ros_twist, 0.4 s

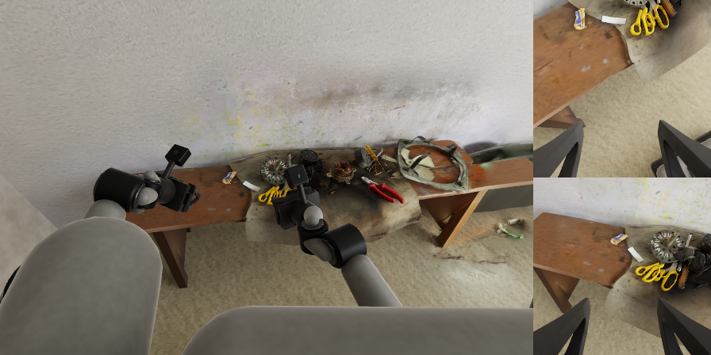R 500 30 336, 81 41 -43, 44 -90 -2, 54. L 510 281 338, 58 -27 -77, -43 -90 -1, 58. Base. Camera 63 61 857, 70 2 -72, 1 -100 -1

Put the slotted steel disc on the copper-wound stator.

right_twist: {linear: {x: 0.000, y: 0.000, z: 0.000}, angular: {x: 0.00, y: 0.00, z: 0.00}}
right_gripper: {position: 0.055}
left_twist: {linear: {x: 0.000, y: 0.000, z: 0.000}, angular: {x: 0.00, y: 0.00, z: 0.00}}
left_gripper: {position: 0.060}
cmd_vel: {linear: {x: 0.048, y: -0.014}, angular: {z: 0.010}}
